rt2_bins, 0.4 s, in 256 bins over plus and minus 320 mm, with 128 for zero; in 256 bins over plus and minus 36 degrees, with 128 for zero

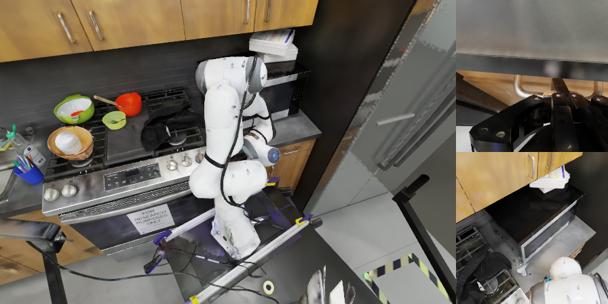R 263 290 81, -3 65 -76, 98 -12 -14, 0. Camera -222 -354 1039, 36 57 -74, 85 -53 0

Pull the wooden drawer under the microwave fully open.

0 128 131 124 128 128 128 253
